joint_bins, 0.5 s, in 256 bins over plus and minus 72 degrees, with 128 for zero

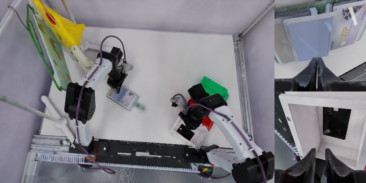R joints 24 79 59 -75 -21 -30, 137 -196 110, -22 29 -93, 76 -55 -35, 13. L joints -15 120 92 -70 18 14, 309 174 53, -21 -27 -94, -44 -83 34, 0. Camera 44 49 966, 28 2 -96, 7 -100 0

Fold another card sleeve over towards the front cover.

128 133 135 139 117 159 39 120 127 119 139 128 120 0
